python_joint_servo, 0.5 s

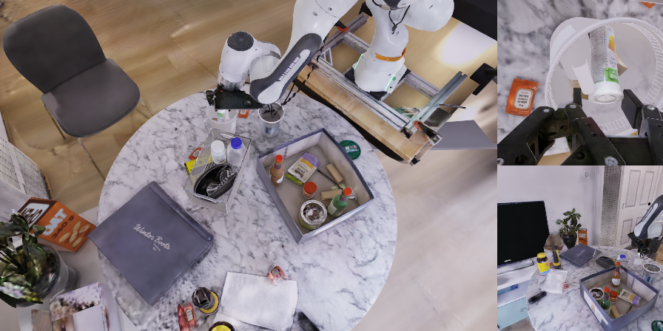R joints 13 32 -36 -125 25 161 84, 530 -275 126, 10 -21 -97, 82 -54 20, 45. Camera 953 323 1073, -31 -34 -89, -73 68 0
arm.servo_j([0.230, 0.565, -0.622, -2.190, 0.444, 2.812, 1.467])
arm.gripper.move(0.045)

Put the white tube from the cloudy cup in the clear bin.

arm.servo_j([0.197, 0.570, -0.595, -2.182, 0.450, 2.830, 1.438])
